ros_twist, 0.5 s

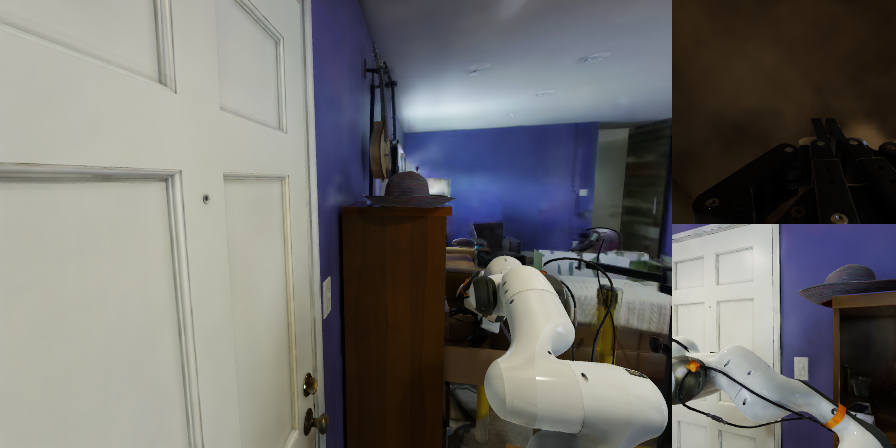R 766 226 -624, 8 35 -93, 84 -53 -12, 6. Camera -623 96 101, 87 47 -13, 47 -88 -3

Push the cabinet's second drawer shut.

twist: {linear: {x: 0.001, y: 0.000, z: 0.000}, angular: {x: 0.00, y: 0.00, z: 0.00}}
gripper: {position: 0.025}
